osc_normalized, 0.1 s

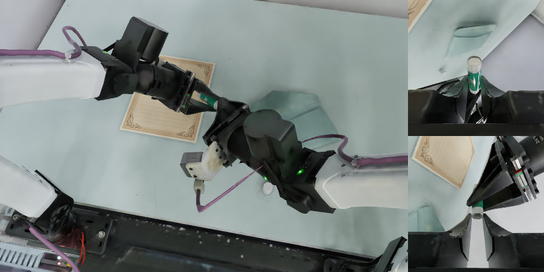R 258 28 135, 60 71 -37, 15 35 92, 18. L 279 55 124, 37 -64 -67, 70 -28 66, 19. Camera -126 -5 689, 49 9 -87, 18 -98 0

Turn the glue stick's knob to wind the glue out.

[-0.003, 0.002, -0.002, 0.000, 0.009, 0.003, -0.28, 0.000, 0.007, -0.002, 0.005, -0.008, -0.012, 1.00]
